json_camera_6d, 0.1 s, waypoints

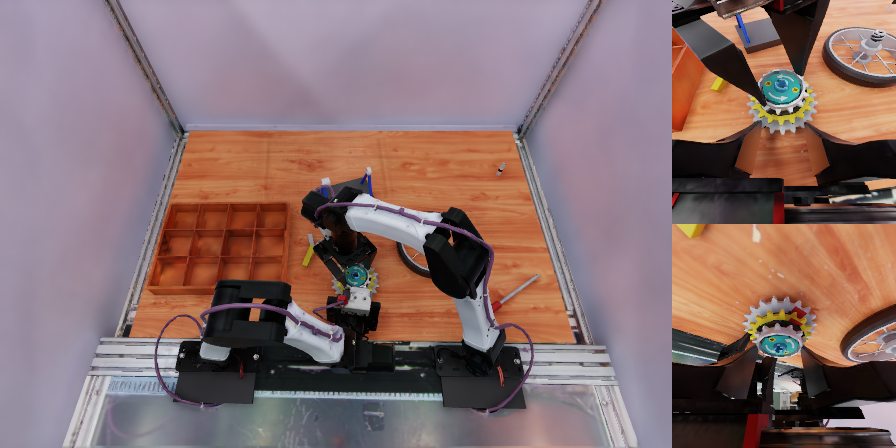R 45 121 941, 4 53 84, 80 -52 29, 69. L 44 189 940, 12 -70 70, 99 11 -6, 69. Camera 936, -2 -51 -86
{"right": {"position": [0.045, 0.121, 0.941], "rotation": [-0.596, -0.665, 0.449, 0.802, -0.522, 0.291], "gripper": 0.069}, "left": {"position": [0.044, 0.189, 0.940], "rotation": [0.033, -0.704, -0.709, 0.993, 0.106, -0.059], "gripper": 0.069}}

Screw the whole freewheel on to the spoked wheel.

{"right": {"position": [0.044, 0.127, 0.947], "rotation": [0.206, -0.828, 0.521, 0.978, 0.162, -0.129], "gripper": 0.028}, "left": {"position": [0.044, 0.189, 0.940], "rotation": [0.034, -0.703, -0.710, 0.992, 0.110, -0.062], "gripper": 0.028}}
